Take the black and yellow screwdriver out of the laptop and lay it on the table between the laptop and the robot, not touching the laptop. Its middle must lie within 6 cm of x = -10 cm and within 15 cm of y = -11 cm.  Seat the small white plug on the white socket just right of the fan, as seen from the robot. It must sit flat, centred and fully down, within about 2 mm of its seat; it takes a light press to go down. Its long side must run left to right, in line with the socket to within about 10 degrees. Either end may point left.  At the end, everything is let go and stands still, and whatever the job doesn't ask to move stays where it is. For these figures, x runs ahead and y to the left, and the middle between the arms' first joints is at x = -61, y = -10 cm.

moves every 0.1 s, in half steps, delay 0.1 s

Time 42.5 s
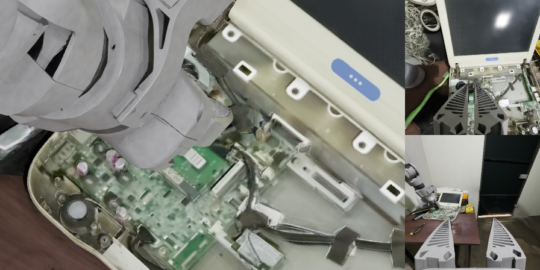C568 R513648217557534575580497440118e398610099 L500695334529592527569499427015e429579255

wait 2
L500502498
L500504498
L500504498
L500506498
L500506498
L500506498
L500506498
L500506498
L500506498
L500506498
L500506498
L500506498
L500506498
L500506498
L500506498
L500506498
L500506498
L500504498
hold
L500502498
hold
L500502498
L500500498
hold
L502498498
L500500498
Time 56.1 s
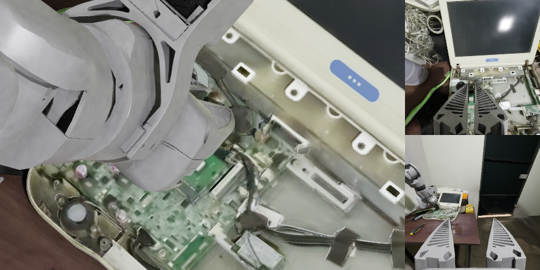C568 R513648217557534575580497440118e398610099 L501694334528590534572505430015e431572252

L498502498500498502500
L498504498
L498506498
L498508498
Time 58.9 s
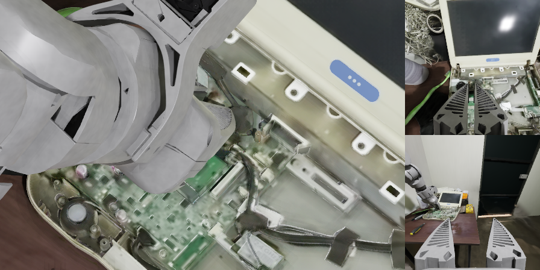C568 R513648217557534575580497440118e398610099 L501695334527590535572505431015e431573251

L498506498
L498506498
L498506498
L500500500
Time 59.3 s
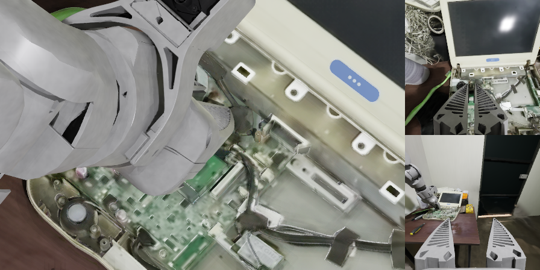C568 R513648217557534575580497440118e398610099 L500695334527589536572506431015e431572251

L500500500
hold
L498504498
L498504498
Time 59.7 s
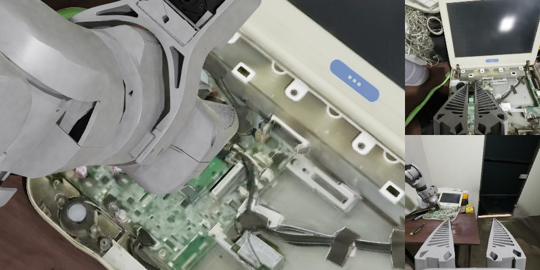C568 R513648217557534575580497440118e398610099 L501694334527589536572506431015e431573251

L498504498
L496502499
L496502499
hold
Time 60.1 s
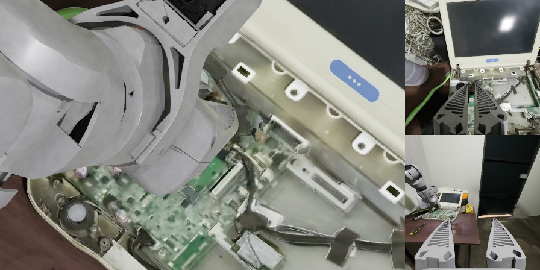C568 R513648217557534575580497440118e398610099 L501695334526589536572507431015e431573251

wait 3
L498502498
hold
hold
L497502496
L497502496
L497502496
L497502496
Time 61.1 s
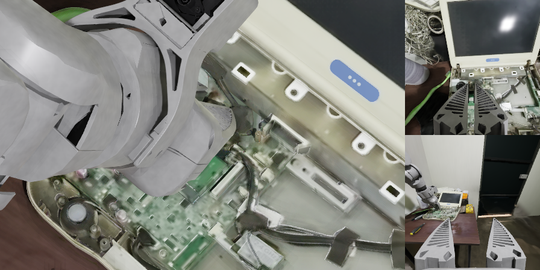C568 R513648217557534575580497440118e398610099 L501695334526589536572506431015e431572251

L497502496
L498502498
L498504498
L496504499
L496502499
L498502498
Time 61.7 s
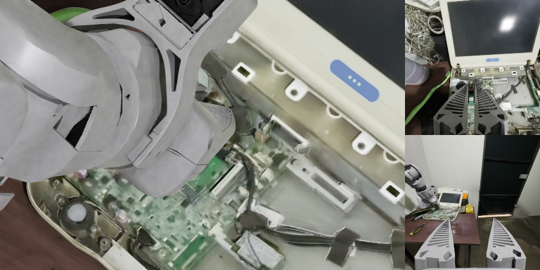C568 R513648217557534575580497440118e398610099 L500695334526589536572507431015e431572251

L499502496
L499502496
L498502498
L498502498
L498502498
L498502498
L498502498
L497504496
L497504496
L497504496
L495504497
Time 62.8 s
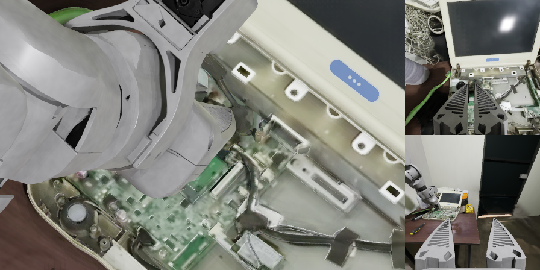C568 R513648217557534575580497440118e398610099 L501695334527589536572507431015e431572251

L495504497
L495504495
L497504494
L497504494
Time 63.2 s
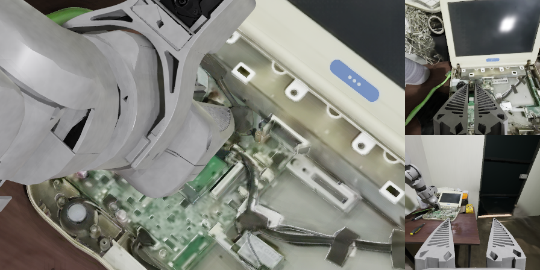C568 R513648217557534575580497440118e398610099 L500695334527589537572507431015e431571251

L497504494
L497504494
L497504494
L497504494
L495504497
L495504497
L495504497
L495504497
L495504497
L495504497
L495504497
L495506495
L495506495
L495506495
L495506493
L495506493
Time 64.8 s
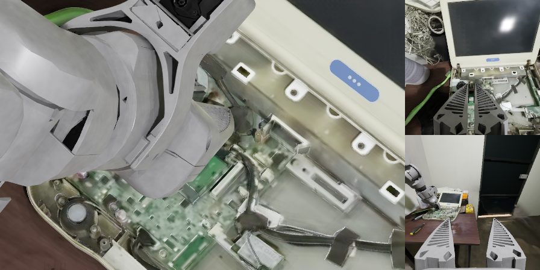C568 R513648217557534575580497440118e398610099 L500695334527589537572507431015e431571251

L495506493
L495506493
L495506493
L495506493
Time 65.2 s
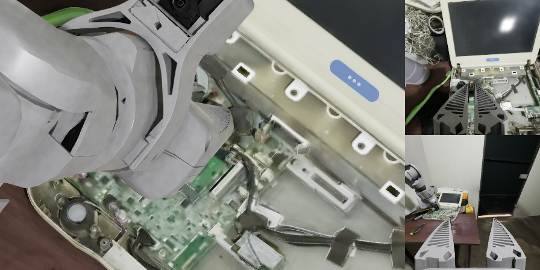C568 R513648217557534575580497440118e398610099 L500695334527589537572507431015e431571251

L495506495
L497506494
L497506494
L495506495
L493506495
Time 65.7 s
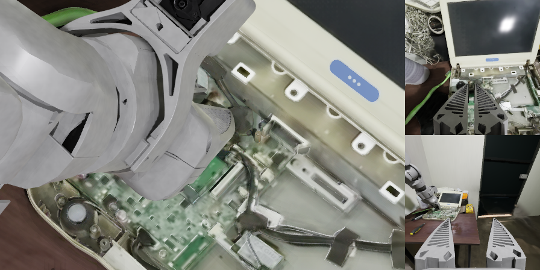C568 R513648217557534575580497440118e398610099 L500695334527589537572507431015e431571250

L493506495
L493506495
L495506495
L495506495
L495506495
L495508493
L495508493
L495508493
L495508493
L495508493
L494508491
L494508491
L493508493
L493508493
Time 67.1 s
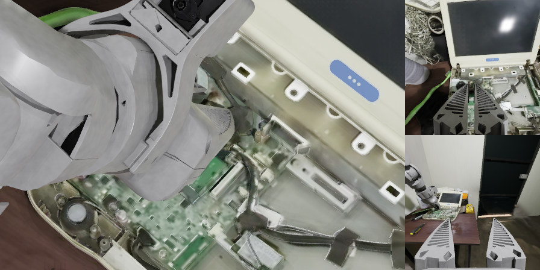C568 R513648217557534575580497440118e398610099 L500695334527589537572507431015e431571250

L493508493
L493508493
L493508493
L493508493
L493508493
L493508493
L493508493
L493508493
L493508493
L493508493
L493510493
L495510493
L495510493
L493510493
L493508493
L493508493
L493508493
L495508493
L495508493
L493508493
L493508493
L493508493
L495508493
L495508493
L493508493
L495506495
L495506495
L495506495
L497504496
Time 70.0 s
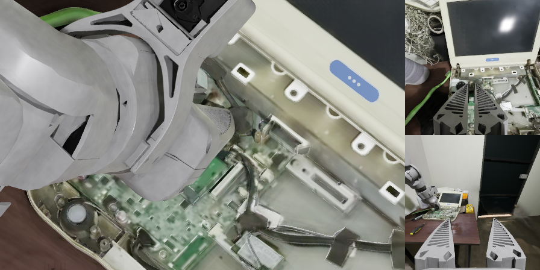C568 R513648217557534575580497440118e398610099 L500695334527589537572507431015e431571251

L497504496
L497504496
L495504497
L495504497
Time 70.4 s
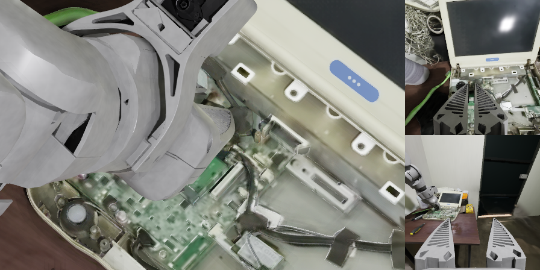C568 R513648217557534575580497440118e398610099 L500695334527589537572507431015e431571251

L497504496
L497504496
L495504497
L495504497
L497504496
L497504496
L497504496
L497504496
L497504496
L497504496500500498514
L497504496500500498506
L494504499
L492504501
L494504499
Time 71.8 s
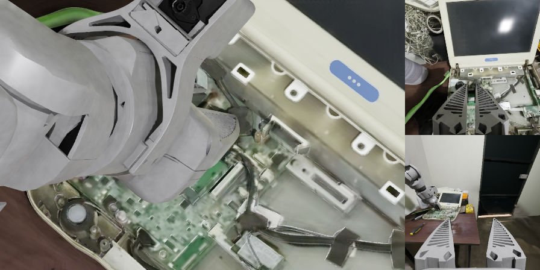C568 R513648217557534575580497440118e398610099 L501695334528589536572506431020e431570250

L494504499
L494504499
L494504499
L494504499
L494500501
L494496501
L494488501
L496482503
L503474506
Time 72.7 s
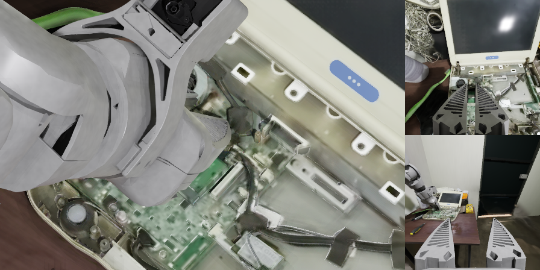C568 R513648217557534575580497440118e398610099 L499695333527590536572506431020e431569250

L505472505
L505480507
L503488507
L503492506
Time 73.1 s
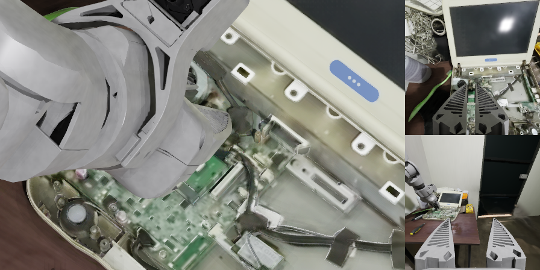C568 R513648217557534575580497440118e398610099 L499692333527590536572506431020e431567250

L505492505
L505492505
L505492507
L503494506
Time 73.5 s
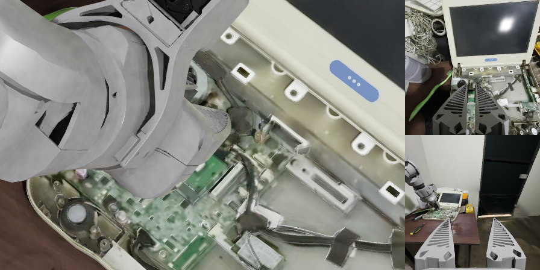C568 R513648217557534575580497440118e398610099 L499692333527589536572506431020e431567250

L503496506
L503498504
hold
hold
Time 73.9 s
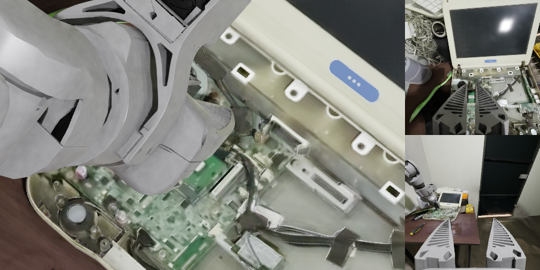C568 R513648217557534575580497440118e398610099 L500691333527589536572506431020e431566250

hold
hold
hold
hold
hold
